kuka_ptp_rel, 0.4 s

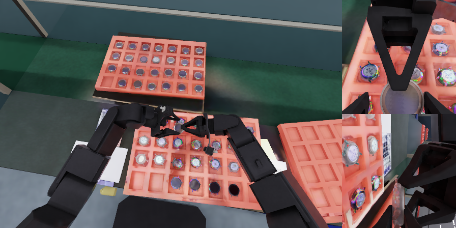R joints -41 28 51 -68 57 -1 -67, 473 -60 190, -10 96 -27, -3 27 96, 10. L joints 35 -7 -22 68 37 -65 -51, 473 -32 195, 9 -86 -49, -99 -11 1, 53. Camera 238 -44 795, 42 6 -90, 15 -99 0

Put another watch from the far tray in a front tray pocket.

R: PTP_REL {A1 10.75, A2 13.36, A3 -5.92, A4 -17.36, A5 -4.82, A6 9.90, A7 19.34}
R: GRIP(3.8)
L: PTP_REL {A1 -5.72, A2 -4.06, A3 8.25, A4 6.94, A5 -4.59, A6 16.51, A7 -2.33}
L: GRIP(52.7)
